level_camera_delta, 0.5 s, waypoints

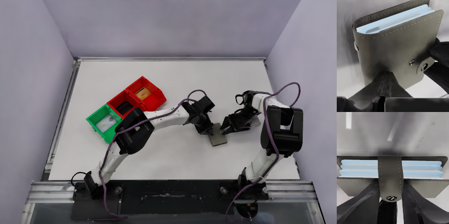R 268 913 437, -28 96 -7, 26 0 -97, 20. L 204 915 429, 51 85 15, 81 -53 25, 0. Camera 948, 0 86 51, 100 0 0

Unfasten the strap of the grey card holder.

R513492501489497535488 L493513497499501503500
